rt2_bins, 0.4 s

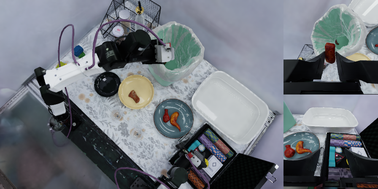R 327 -319 89, 98 -8 -16, -7 -99 11, 91. L 498 86 303, 78 -34 -52, -60 -64 -48, 35. Camera 188 -95 963, 18 16 -97, 66 -75 0

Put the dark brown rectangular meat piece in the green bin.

0 128 128 128 128 128 128 2 160 114 117 128 127 128 226
